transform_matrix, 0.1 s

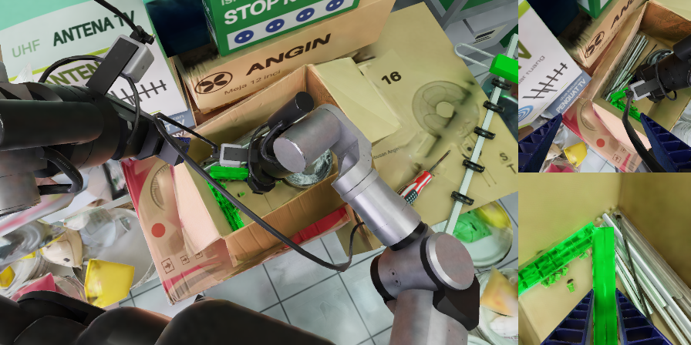R 378 103 6, -13 47 -88, 96 28 1, 28. L 334 221 287, 52 -7 -85, -15 -99 -1, 103. Camera 180 -1 764, 27 10 -96, 33 -94 0
right matrix: -0.252 0.959 -0.131 0.378 0.838 0.284 0.465 0.103 0.483 0.007 -0.875 0.006; gripper: 0.028
left matrix: 0.840 -0.155 0.520 0.334 -0.139 -0.988 -0.070 0.221 0.524 -0.013 -0.851 0.287; gripper: 0.103

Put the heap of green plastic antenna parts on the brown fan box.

right matrix: -0.250 0.959 -0.130 0.379 0.839 0.282 0.466 0.104 0.484 0.007 -0.875 0.042; gripper: 0.000
